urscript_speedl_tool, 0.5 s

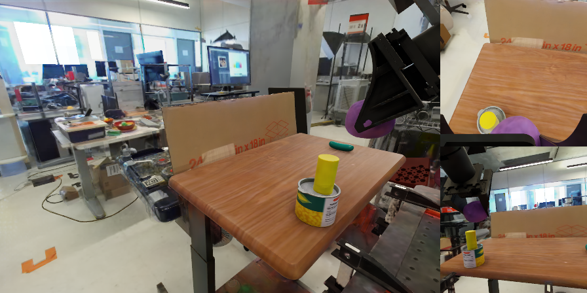R 227 76 324, -60 61 52, 65 -1 76, 53. Camera 240, 0 33 94, 100 1 0

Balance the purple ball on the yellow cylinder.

speedl(in_tool([-0.009, -0.048, -0.042, 0.05, 0.00, -0.03]), a=5)
rq_move(214)
